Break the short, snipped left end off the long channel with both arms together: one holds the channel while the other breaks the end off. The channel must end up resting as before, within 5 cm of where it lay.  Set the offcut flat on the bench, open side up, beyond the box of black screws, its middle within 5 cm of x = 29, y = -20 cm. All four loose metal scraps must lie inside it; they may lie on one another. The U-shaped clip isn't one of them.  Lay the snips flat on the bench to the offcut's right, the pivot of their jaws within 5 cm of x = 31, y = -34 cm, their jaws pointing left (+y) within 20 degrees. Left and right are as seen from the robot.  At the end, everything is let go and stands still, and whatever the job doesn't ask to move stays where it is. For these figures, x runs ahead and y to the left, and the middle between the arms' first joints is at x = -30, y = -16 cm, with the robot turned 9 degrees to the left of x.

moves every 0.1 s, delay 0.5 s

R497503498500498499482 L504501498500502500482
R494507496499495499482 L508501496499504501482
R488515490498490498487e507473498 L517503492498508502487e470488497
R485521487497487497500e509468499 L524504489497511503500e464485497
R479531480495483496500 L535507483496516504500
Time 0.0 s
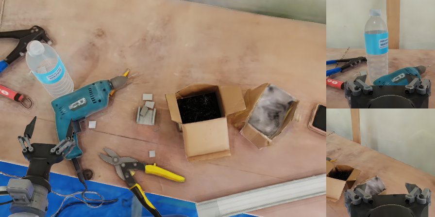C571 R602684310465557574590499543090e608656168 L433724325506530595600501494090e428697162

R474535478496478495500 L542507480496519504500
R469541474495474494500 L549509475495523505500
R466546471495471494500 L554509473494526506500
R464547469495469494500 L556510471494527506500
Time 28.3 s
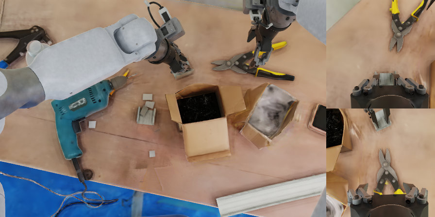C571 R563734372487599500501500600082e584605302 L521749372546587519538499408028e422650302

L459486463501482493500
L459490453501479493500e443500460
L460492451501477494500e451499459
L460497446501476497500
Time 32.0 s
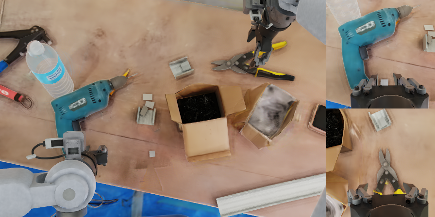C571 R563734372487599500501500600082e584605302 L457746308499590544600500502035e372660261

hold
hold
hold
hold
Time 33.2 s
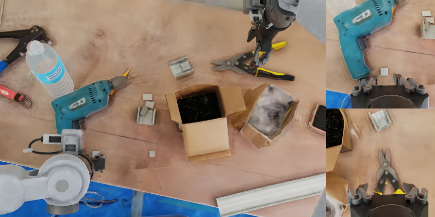C571 R563734372487599500501500600082e584605302 L457746303502594534600499497033e370655261

L499502502
L499501500500500500470
L500501500500499500470
L499495499500499500480
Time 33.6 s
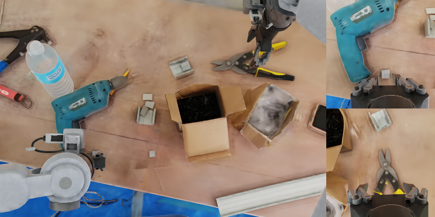C571 R563734372487599500501500600082e584605302 L456751305502594534600499497031e371657261

L500489497500500500484e499491503
L500482496501500500484e498487502
L500480494501500500484
L500488496
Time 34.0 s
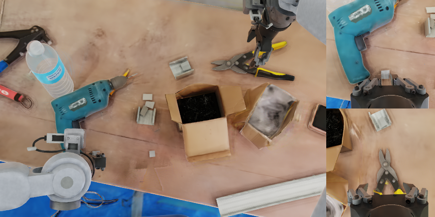C571 R563734372487599500501500600082e584605302 L456752305502594534600499497019e371655263

L501495500
hold
hold
hold
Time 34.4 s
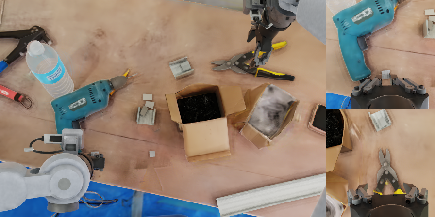C571 R563734372487599500501500600082e584605302 L456748303501594534600499498018e371652263

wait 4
L503498506500503500490
L506497511501505499490
L513493525503511498490
L519491534504515497490
L525488549505520496490
L529488556505524496490
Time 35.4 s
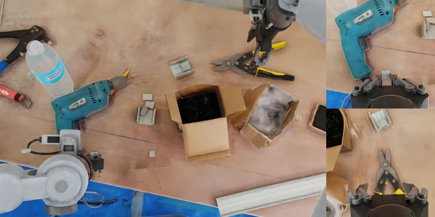C571 R563734372487599500501500600082e584605302 L456745303502594534600499497018e370651263

L530489562505524497490
L532491561504524498490
L535495560504523499490
L536499559504523499490
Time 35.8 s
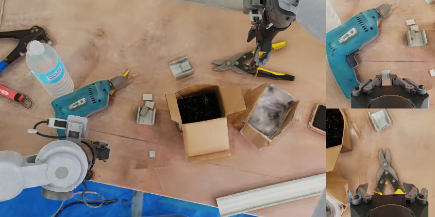C571 R563734372487599500501500600082e584605302 L464743312513593536597495478018e371649266

L539504555503523500490e542482544
L538507554503522501490e551477546
L537510550503520503490
L534514547503518504490
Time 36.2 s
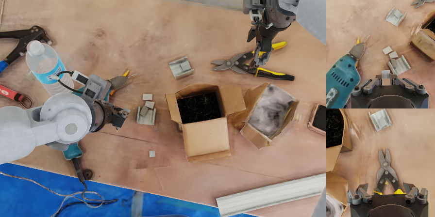C571 R563734372487599500501500600082e584605302 L479739334530589533582493443018e378645275

L530518536503514503490
L523521529503510502490e548495521
L512522517501505502490e535496513
L504520511501502503490
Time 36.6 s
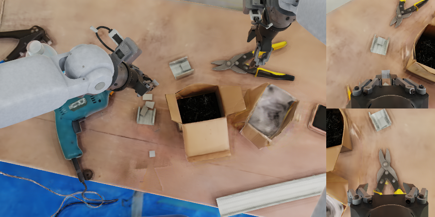C571 R563734372487599500501500600082e584605302 L498739354542588524557494418017e395640291

L500513506
L500510501
L499505500500500500514
L498504500500500500507e505493502
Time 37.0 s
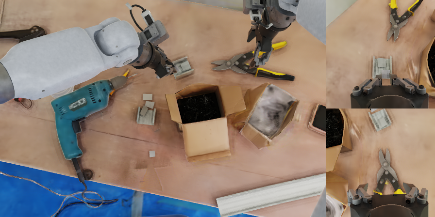C571 R563734372487599500501500600082e584605302 L512745366545588518540498409017e414638301

L498503500499500500505e505492502
L496502501
L497501501
L497502499
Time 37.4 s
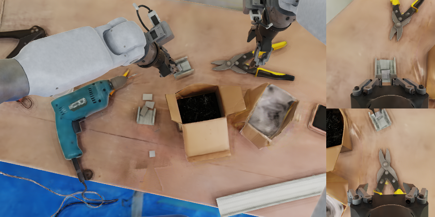C571 R563734372487599500501500600082e584605302 L513749368543588519540500408018e420639303

L498502499
L499501500
hold
hold
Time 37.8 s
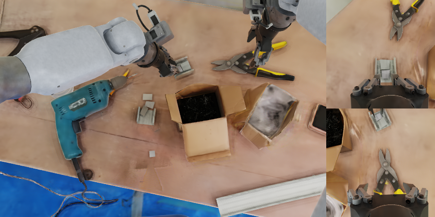C571 R563734372487599500501500600082e584605302 L513750369544588518540499408024e421637304

hold
hold
L499497499
L498493499
L492488493500502500500
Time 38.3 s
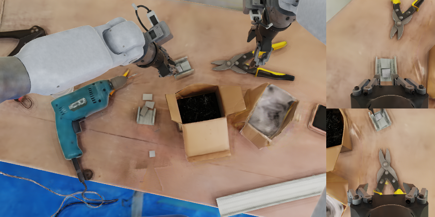C571 R563734372487599500501500600082e584605302 L513750368544588518540499408024e421637304

L487484487500503499500
L479482476500505498500
L474482466500507497500e465473485
L471485453500508497509e460473480
L470488443500509498509
L475493434499509499507
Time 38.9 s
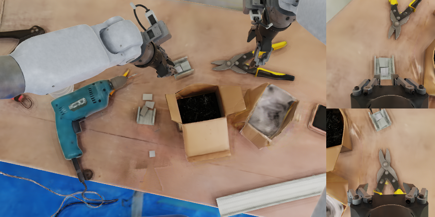C571 R563734372487599500501500600082e584605302 L511747366544588517538499408024e417634303

L481494432500509499500
L489498430500509500500
L491501429500508500500
L497506436500507500500e477506482
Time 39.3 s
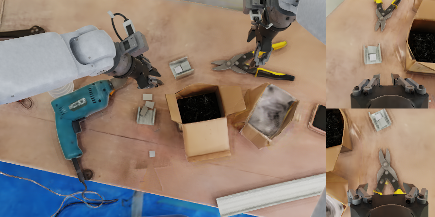C571 R563734372487599500501500600082e584605302 L500740353549586513529498404029e404625296

L499510444500505500500e483511487
L504511459500504500500
L505511470500503500500
L504510485
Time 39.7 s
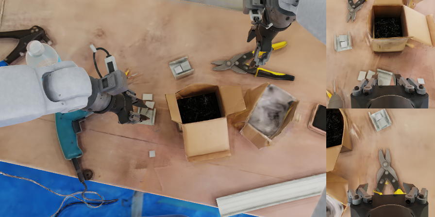C571 R563734372487599500501500600082e584605302 L492739327550586508518499402033e390621287

L505509492
L503504498
Le504498503
Le503496502
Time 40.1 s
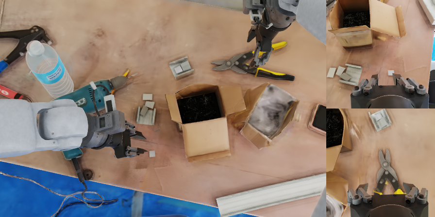C571 R563734372487599500501500600082e584605302 L492743308550586506512500401033e384623283

hold
hold
hold
hold
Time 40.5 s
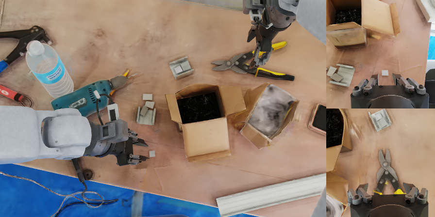C571 R563734372487599500501500600082e584605302 L493746305550586505511499401033e385625284

L502503501500499500500
L502507501500498500500
L504513500500497500500
L506515501500497500500
L506512500
L504508501
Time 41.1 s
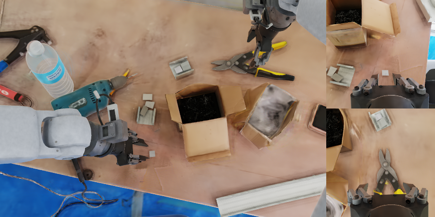C571 R563734372487599500501500600082e584605302 L493746305550586505511500401033e386625284

L502504501
L501501501e505496504
L500501501500500500468e505495504
L499501501500500501468
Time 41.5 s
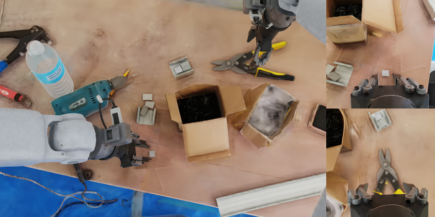C571 R563734372487599500501500600082e584605302 L494751305550587507514500401033e387628286

L496496500500500501478
L493490500500500500487
L491484499500500500487
L490482499500500500487
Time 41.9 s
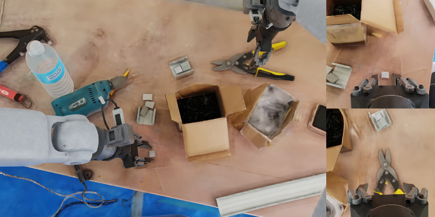C571 R563734372487599500501500600082e584605302 L495752305550586507515499401028e389629287

L495489499
L497497500
L499501498
hold
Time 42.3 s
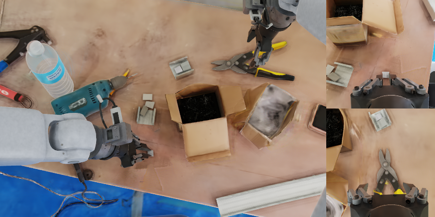C571 R563734372487599500501500600082e584605302 L494749305550587507515499401015e388626286

hold
hold
hold
hold
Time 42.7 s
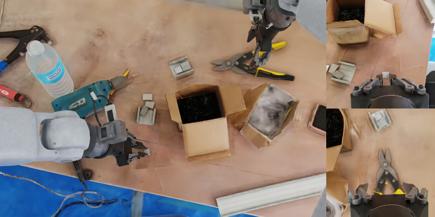C571 R563734372487599500501500600082e584605302 L492746305550586507515499401015e386623284

hold
L500497506
L501495512
L502490527
L504486537500500498490
L506483554
L507483563
L512486570501500499490
